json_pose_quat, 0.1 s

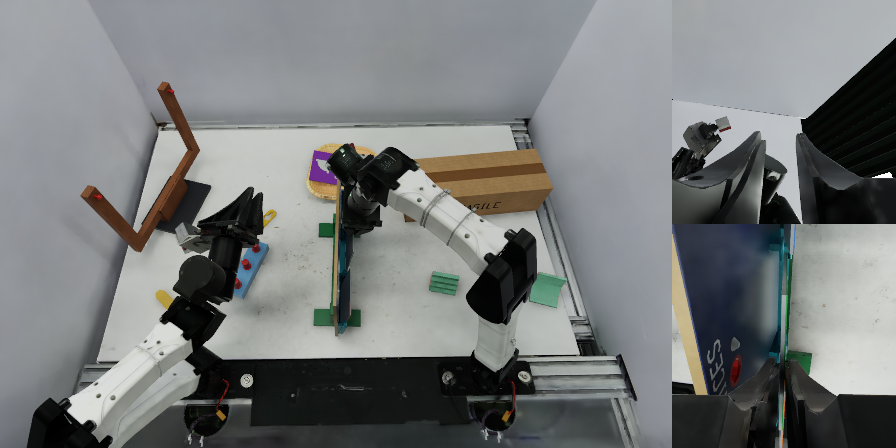R 280 -21 187, 30 14 -94, -2 -99 -16, 3. L 280 176 320, 98 -12 17, -11 43 89, 23. Camera -161 5 959, 51 1 -86, -1 -100 -2
{"right": {"position": [0.280, -0.021, 0.187], "rotation": [0.077, -0.985, 0.023, -0.150], "gripper": 0.003}, "left": {"position": [0.280, 0.176, 0.320], "rotation": [0.669, 0.379, 0.519, 0.374], "gripper": 0.023}}

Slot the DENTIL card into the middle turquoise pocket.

{"right": {"position": [0.279, -0.020, 0.184], "rotation": [0.076, -0.986, 0.023, -0.146], "gripper": 0.000}, "left": {"gripper": 0.024}}
